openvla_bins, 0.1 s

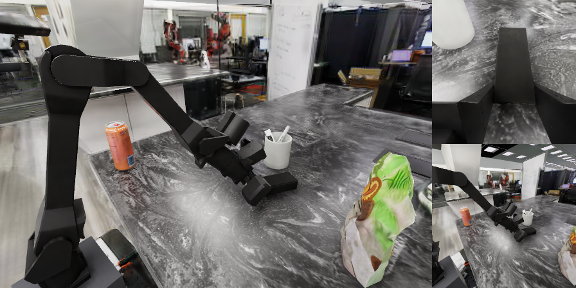R 121 114 585, 71 52 48, 28 42 -86, 43. Camera 388, -4 -89 -45

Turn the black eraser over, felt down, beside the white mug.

128 124 126 134 132 120 113
